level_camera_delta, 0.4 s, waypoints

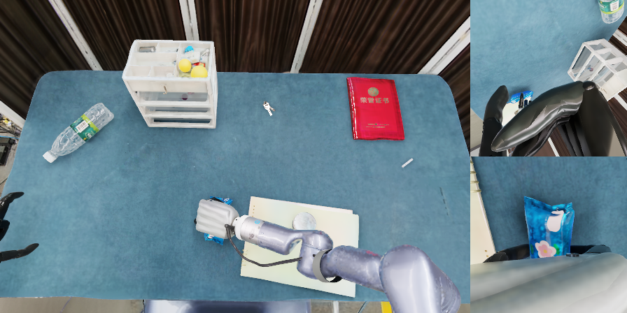R -45 832 136, 3 99 12, -99 1 15, 44, tips -2 90 120, -14 126 142, -18 79 85, -37 77 79, -49 76 65. L -437 647 98, 53 69 50, -18 -49 86, 102, tips 18 68 139, 24 157 142, 28 79 84, 40 79 69, 58 77 63. Camera 862, 0 93 36, 100 0 0

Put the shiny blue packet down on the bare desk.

R495509499500500500534t500499502i500505501
